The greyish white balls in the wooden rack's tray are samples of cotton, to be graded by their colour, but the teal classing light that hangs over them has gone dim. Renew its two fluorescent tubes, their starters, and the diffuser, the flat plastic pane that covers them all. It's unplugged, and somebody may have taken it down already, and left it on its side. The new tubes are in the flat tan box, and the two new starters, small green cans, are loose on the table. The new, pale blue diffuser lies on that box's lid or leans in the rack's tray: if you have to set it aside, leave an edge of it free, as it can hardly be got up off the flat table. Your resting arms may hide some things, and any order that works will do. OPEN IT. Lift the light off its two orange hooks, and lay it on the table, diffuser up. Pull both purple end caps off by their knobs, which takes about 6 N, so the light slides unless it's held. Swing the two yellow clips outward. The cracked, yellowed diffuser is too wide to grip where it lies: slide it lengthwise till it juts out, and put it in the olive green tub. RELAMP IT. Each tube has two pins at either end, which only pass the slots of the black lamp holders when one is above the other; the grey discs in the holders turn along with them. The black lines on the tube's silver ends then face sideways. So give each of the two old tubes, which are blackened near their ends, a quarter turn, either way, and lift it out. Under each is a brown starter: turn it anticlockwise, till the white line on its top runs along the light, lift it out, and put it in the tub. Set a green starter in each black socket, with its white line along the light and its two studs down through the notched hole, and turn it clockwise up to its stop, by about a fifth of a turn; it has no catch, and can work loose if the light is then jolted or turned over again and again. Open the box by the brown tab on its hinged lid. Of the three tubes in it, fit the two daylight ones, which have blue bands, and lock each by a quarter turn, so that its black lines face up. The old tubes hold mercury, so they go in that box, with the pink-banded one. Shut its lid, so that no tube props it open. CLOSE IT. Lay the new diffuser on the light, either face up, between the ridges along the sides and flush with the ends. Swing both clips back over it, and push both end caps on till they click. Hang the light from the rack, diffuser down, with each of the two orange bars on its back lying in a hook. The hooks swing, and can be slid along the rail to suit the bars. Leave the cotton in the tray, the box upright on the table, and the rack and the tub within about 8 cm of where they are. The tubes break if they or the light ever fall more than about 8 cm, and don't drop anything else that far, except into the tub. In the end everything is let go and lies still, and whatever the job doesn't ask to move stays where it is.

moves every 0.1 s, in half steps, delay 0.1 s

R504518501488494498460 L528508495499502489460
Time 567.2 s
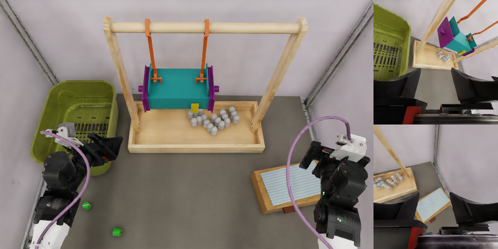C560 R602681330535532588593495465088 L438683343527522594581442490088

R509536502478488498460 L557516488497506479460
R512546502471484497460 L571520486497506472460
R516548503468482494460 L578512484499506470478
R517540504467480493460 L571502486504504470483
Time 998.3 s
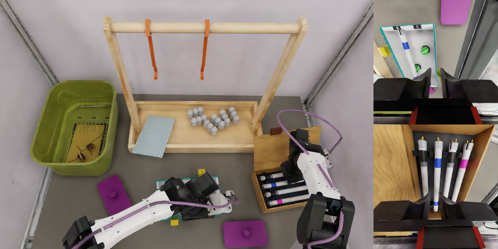C560 R596747333535594502521494402025 L506730298533594502505500400026

R508498494492506491500
R507498495494504492500
R504500495494502495500
R504500495
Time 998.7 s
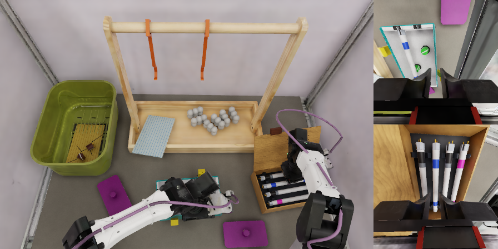C560 R597747332538593499519491402025 L506730298533594502505500400026

hold
hold
hold
hold
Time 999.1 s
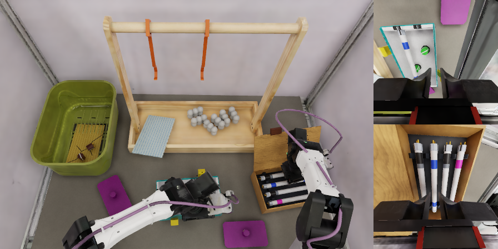C560 R597747332539592497518489402025 L506730298533594502505500400026

hold
R501500514519498503500
R504500527536498507500
R503500515551498511500
R501492506559498513500
R501484508552496512500
R497484516545494509500
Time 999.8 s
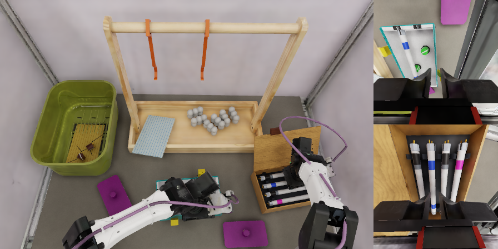C560 R598748329537592513516508402025 L506730298533594502505500400026

R493492520535492508500
R491504505529492509500
R493502496526494509500
R494496501526494509500
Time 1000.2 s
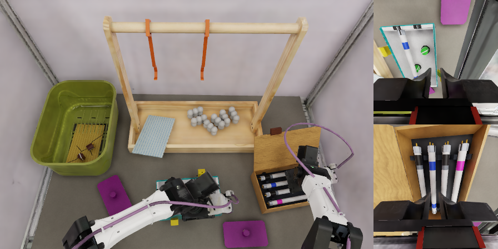C560 R598748329535591523516519403025 L506730298533594502505500400026

R494492508522492505500
R493494512517492504500
R491496511513492503500
R491498508510492503500
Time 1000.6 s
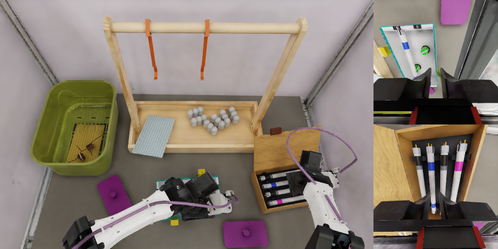C560 R599748329534589529515525404025 L506730298533594502505500400026

R491498505509492505500
R492498504507494504500
R496496505506496502500
hold
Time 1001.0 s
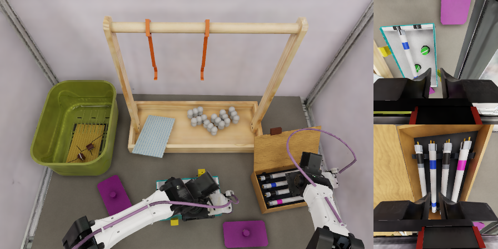C560 R598748329532589532517528406025 L506730298533594502505500400026

hold
hold
R501502496
R501502496
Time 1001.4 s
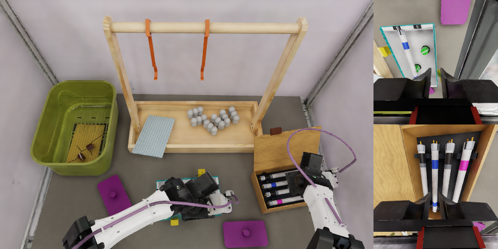C560 R598747330531589534518530406025 L506730298533594502505500400026

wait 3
R500504487481502497500
R496506476465502495500
R497502485450502492500
R500498500445502488500
R500498500454502490500
